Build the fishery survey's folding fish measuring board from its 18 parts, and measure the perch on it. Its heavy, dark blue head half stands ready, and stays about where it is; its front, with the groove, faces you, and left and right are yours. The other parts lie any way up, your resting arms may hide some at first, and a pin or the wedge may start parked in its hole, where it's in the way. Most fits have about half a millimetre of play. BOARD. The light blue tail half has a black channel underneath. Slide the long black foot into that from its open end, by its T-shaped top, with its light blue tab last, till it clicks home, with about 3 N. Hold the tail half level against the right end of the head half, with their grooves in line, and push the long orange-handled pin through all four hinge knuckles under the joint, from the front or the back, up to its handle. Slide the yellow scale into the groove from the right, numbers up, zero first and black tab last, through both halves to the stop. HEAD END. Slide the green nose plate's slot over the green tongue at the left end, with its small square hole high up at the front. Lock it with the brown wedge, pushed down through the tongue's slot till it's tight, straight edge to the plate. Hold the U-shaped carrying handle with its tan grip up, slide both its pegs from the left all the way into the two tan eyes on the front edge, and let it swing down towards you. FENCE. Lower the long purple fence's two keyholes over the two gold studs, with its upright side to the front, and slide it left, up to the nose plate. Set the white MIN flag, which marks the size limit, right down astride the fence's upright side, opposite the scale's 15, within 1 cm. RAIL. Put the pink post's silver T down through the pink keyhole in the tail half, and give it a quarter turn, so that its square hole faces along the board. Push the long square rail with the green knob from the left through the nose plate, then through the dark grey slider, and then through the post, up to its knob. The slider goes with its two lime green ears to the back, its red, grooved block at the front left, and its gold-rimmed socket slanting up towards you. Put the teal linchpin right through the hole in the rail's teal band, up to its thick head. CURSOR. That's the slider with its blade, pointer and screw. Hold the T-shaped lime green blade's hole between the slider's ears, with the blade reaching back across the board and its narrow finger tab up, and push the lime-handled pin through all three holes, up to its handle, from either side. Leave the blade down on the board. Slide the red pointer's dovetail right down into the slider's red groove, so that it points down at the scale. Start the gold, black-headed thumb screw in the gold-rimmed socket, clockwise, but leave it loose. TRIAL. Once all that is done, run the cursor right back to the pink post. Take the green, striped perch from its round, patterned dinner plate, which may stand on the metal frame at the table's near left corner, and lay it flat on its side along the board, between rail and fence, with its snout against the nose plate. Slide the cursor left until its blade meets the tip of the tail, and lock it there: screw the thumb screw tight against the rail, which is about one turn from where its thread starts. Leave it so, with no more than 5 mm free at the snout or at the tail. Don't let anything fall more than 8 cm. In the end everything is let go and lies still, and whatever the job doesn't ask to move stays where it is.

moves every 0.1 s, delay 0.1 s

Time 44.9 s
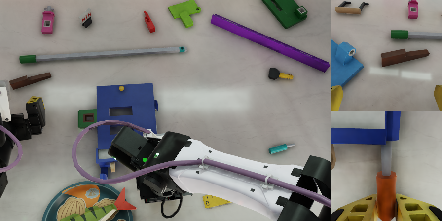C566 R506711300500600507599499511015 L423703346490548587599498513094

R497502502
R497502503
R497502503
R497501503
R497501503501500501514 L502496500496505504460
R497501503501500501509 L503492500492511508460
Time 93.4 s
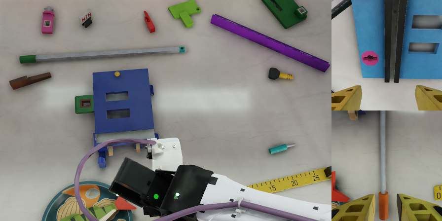C566 R507697297495594534599501512021 L382692331498600499550502586055

L498514511504502502500
L498515509503501502500
L499516507
L499515508
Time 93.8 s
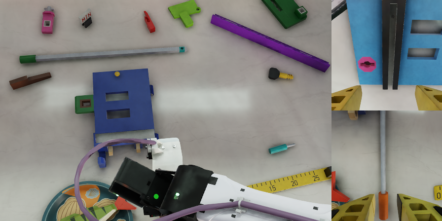C566 R507697297495594534599501512021 L381695332497600501550501586055

L499516508
L499514507
L500512507
L500510507
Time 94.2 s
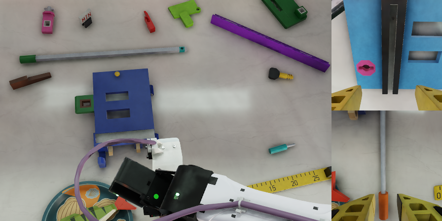C566 R507697297495594534599501512021 L381696332496600502550500586055

L500510506
L500510505
L500510505
L500509504
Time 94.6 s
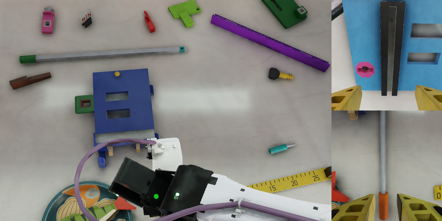C566 R507697297495594534599501512021 L381697333496600502550500586055

L500507503
L501504502
L501501502
hold
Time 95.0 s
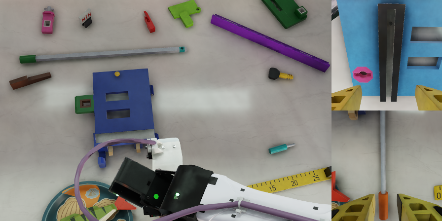C566 R507697297495594534599501512021 L380699334495600503550500586055

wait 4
L501505501
L502512502500501500500
L502518502
L501521502
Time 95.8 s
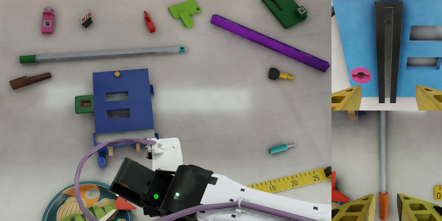C566 R507697297495594534599501512021 L381701334496600502551500586055

L500515502
L498512502
L498510502
L498511501
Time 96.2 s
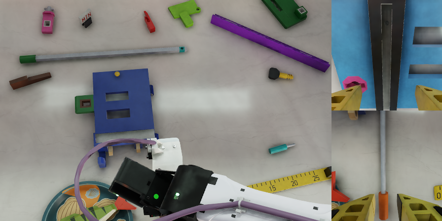C566 R507697297495594534599501512021 L381706334496600502551500586055

L499510500
L499509500
L498509500
L498510500
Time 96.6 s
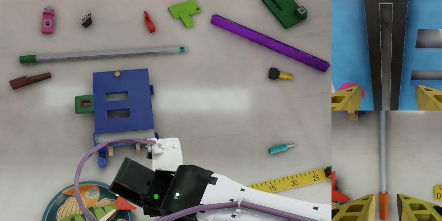C566 R507697297495594534599501512021 L381709334496600502551500586055

L499510500
L499507499
L499504499
L499502499
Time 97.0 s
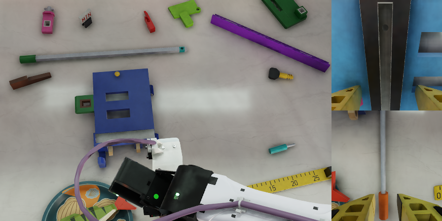C566 R507697297495594534599501512021 L381711335496600502551500586055

L499502498
L499502498
L499502498
L499502498
L499502498
L500502498
L500502499
L500502498
L499502498
L499502498
L499502498500500499460
L500502499500500499460
L501502499500500499464
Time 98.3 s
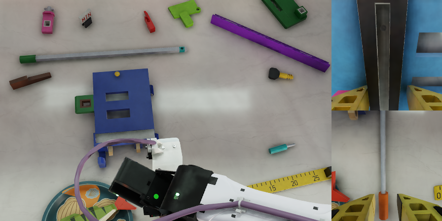C566 R507697297495594534599501512021 L380711335495600503551500586032

L503502499500500498473
L503502498500500498473
L502502498500500498473
L503502498
L503502499
L503502499
L503502498
L503502498
L503502499
L503502499
L503502499
L503502498
L503502498
L503502498
L503502498
L503502498
L503492498
L503483498
L503468498
L503453499
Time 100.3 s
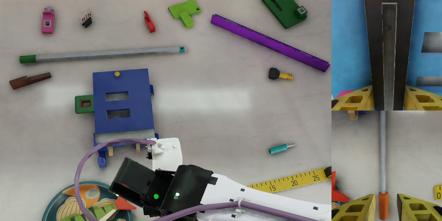C566 R507697297495594534599501512021 L380711335495600502551501586028

L502454500
L501460503
L502468502503501500490
L502471501503501499490
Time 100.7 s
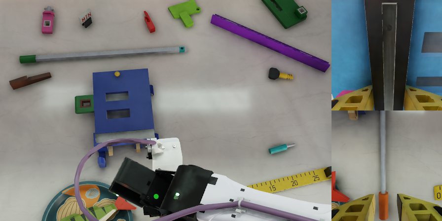C566 R507697297495594534599501512021 L381706334496600499551503586028

L501471503504501500490
L500471505505500500490
L500474506505501501490
L500479504505501500490
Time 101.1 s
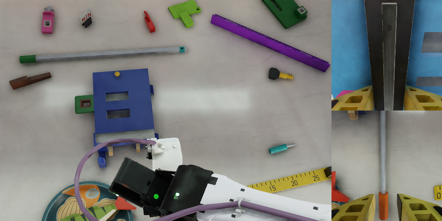C566 R507697297495594534599501512021 L381703334496600499551503586028

L501488502
L501497500
L501503500
L500503500
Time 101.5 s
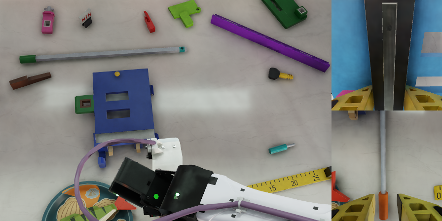C566 R507697297495594534599501512021 L381698335495600503552500585028

L499503501
L499503500
L499503500
L498503500
L499503500
L499503500
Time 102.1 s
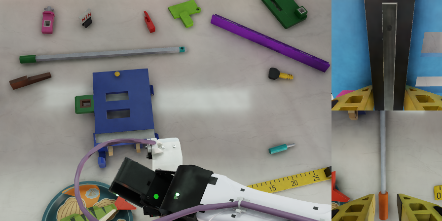C566 R507697297495594534599501512021 L381698335496600503552500585028

L500503501
L500503501
R501494504499495505508 L500503501
R502488508497490509508 L500503501
R503482508496484514500 L500503500
R502476508498481518500 L500503500
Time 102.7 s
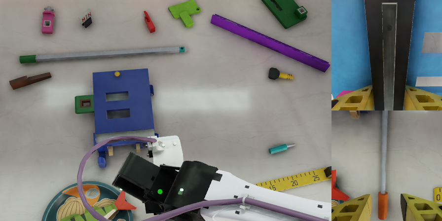C566 R508696299491595531599504516029 L381698334496600503552500585028

R498475504500477519500 L500503500
R494477502502475520500 L500503499
R493478502504474520500 L500503500
R492478502506474520500 L500502499
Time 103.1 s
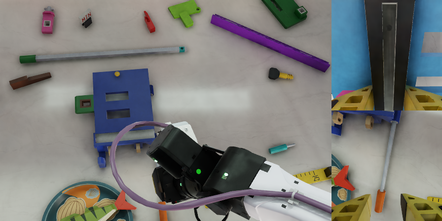C566 R510690301471592526593520532029 L381698334496600503552500585028

R491475503509475520500 L500502499
R490474503511475521500 L500502500
R490474503513475521500 L500502500
R491473504515476521500 L500502500
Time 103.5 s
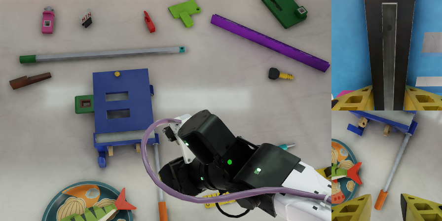C566 R510686303453585522580531551029 L381698334496600503552500585028

R490472504517476520500 L512499499504502499490
R490471503519477520500 L523496498509505498490
R490471503521477520500 L536488497516509496490
R491471503522478520500 L543472503524512496490
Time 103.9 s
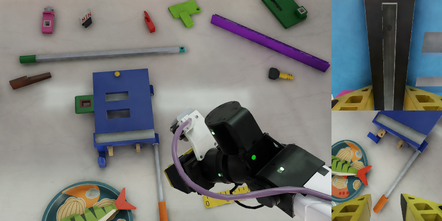C566 R510681305437575520564536568029 L384703331499600502552499585028

R491474502518483516500 L532466514524511498490
R492473502519483516500 L533466518525512497490
R492472502521483516500 L535472515525512496490
R495472503524482517500 L544475507526515494490
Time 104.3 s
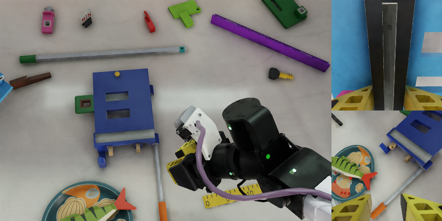C566 R510677306426564520549532581029 L394698330504598519559483579028

R495470503526482517500 L549470507527517493490
R495468502528481517500 L548466513530518493490
R495467502529482517500 L548465515531518492490
R495467501530482516500 L549466514530519492490
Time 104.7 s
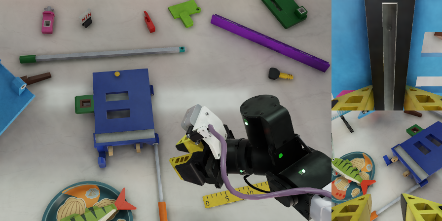C566 R510674308417552519535522591029 L407695327514593535567465566028

R496468500531482515500 L549466513530520491490
R496468499531483515500 L549464513530520491490
R497469499532484514500 L549463512531521491490
R498470498532484514500 L550462512531521491490
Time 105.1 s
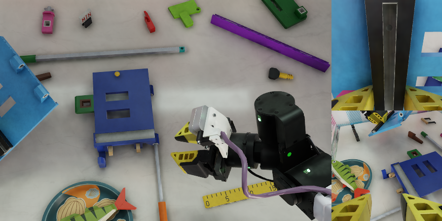C566 R509668310410539518521503598029 L421692326528583548571449547028

R499470499532485513500 L550461511531522490490
R499472499532485512500 L550460511531522490490
R499475498532486511500 L550458510531523490490
R499479498531486510500 L550457508531523489490
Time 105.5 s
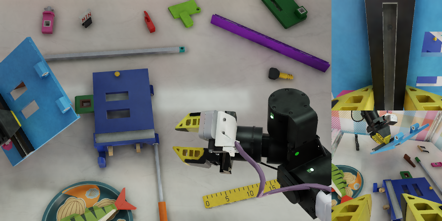C566 R509662312404525516511479597029 L434689325543571556572436525028

R500480497531487509500 L550456507532524489490
R501479497532488508500 L550455505532524489490
R502479496532488508500 L551454504532524489490
R502481496532489508500 L551452503532524488490
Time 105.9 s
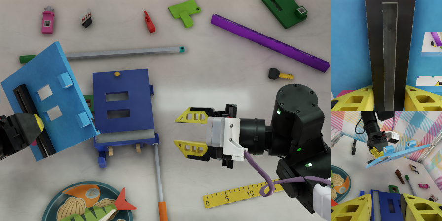C566 R509657313402514512504455589029 L447686325560556557569427500028

R502483497531489507500 L550451502531524488490
R502483497531490507500 L549451501530524487490
R503482496532490506500 L549454499529524487490
R503481497532490506500 L549459497527525487490
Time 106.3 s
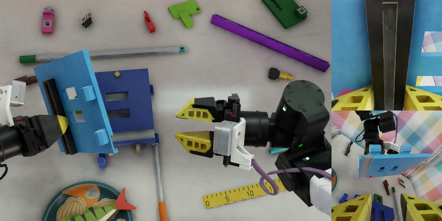C566 R509653314400506506501434575029 L460679325575540553560425472028

R503480497532491505500 L548460495527525487490
R502483497524493504500 L547458494527525487490
R502484497518495504500 L546457492528525487490
R502488497512496503500 L546456491528525487490
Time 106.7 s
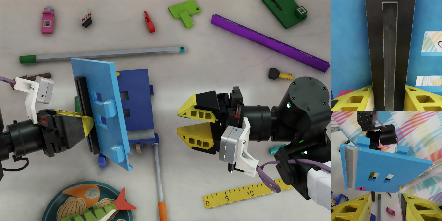C566 R510650314400502501499419559029 L473676325588526540545426450028

R502491498508498502500 L544455491528524487490
R502492498506498502500 L533455495524518489490
R502492498505499502500 L530453496524516489490
R501493499504499501500 L527455496523515489490
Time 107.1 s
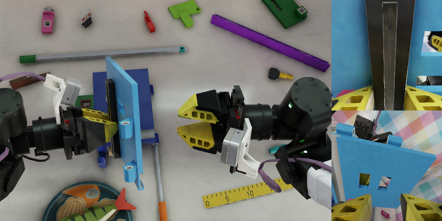C566 R510649314400500499499416554029 L484674322596515525529431434028

R501495499 L527461496521515490490
R501497499 L524466495518514491490
L520467495517512492490
L518468495516510493490
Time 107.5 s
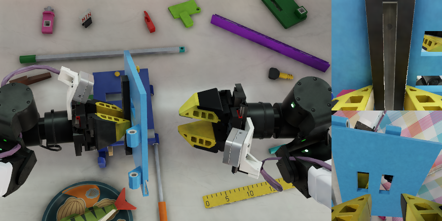C566 R510648313400500498499414552029 L490670322598508516517437424028

L516469496515510493490
L515472496514509493490
L515474497514509494490
L515475496513508494490
